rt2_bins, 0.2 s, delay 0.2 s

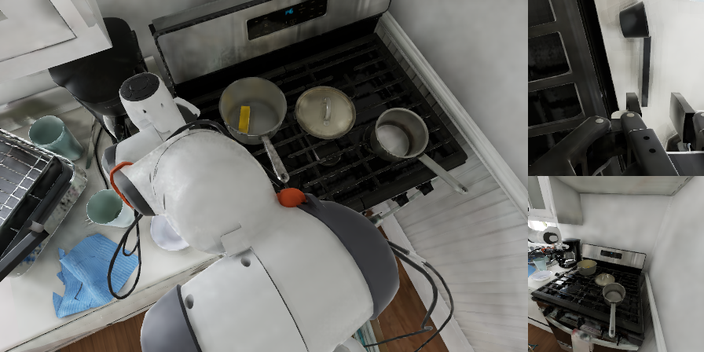R 514 146 98, -2 0 -100, 3 100 0, 29. Camera 152 30 894, 33 -11 -94, -24 -97 2

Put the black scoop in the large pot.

0 128 128 123 128 128 128 171
